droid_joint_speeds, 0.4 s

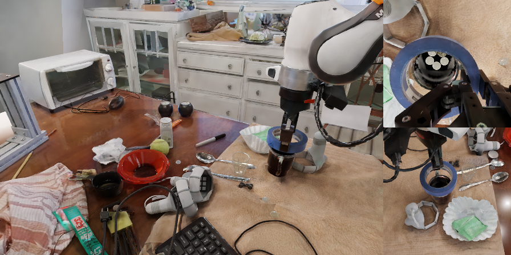R joints -4 2 -5 -141 0 143 -16, 470 -73 136, -1 1 -100, -12 99 1, 17. Camera 385 523 511, 47 -73 -50, -85 -53 -1

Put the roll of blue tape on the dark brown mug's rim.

[0.02, 0.00, -0.02, 0.00, 0.00, 0.01, 0.00, 1.00]
